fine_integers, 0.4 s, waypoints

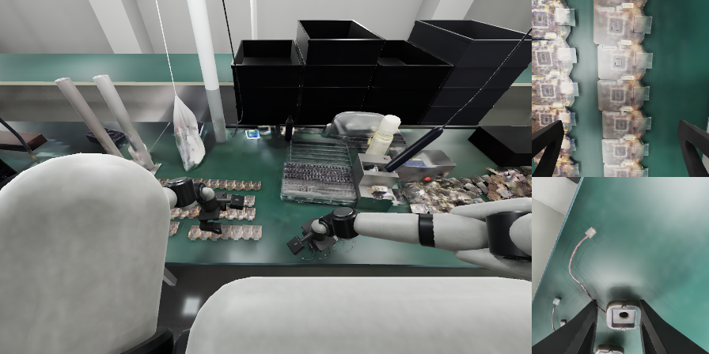R 384 -106 13, 0 0 -100, 87 49 0, 31. L 443 219 85, 0 -21 -98, -100 2 0, 89. Base. Camera 66 61 694, 69 0 -72, 0 -100 0
38365,-10562,1315,-15868,-27050,-23,3145,44288,21872,8493,20939,-21276,2209,8920,0,0,0

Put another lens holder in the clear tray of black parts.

38667,-10561,1635,-15808,-27120,-25,847,44297,21877,8495,20933,-21301,2203,8920,-16,1,0
